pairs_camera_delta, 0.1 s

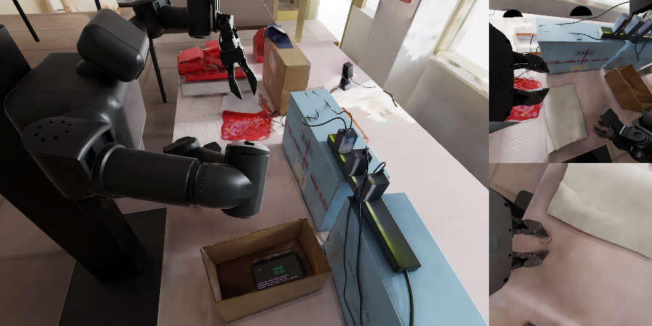R -178 139 927, -1 69 72, 57 59 -57, 36. L 11 -255 946, 36 82 45, -93 27 25, 43. Camera 788, 0 -69 -72

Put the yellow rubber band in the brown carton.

R: position x=+0 y=+2 z=+2 rotation rx=+0.1 ry=-0.1 rz=+0.1 grip=+1 | L: position x=+0 y=+0 z=+0 grip=+1
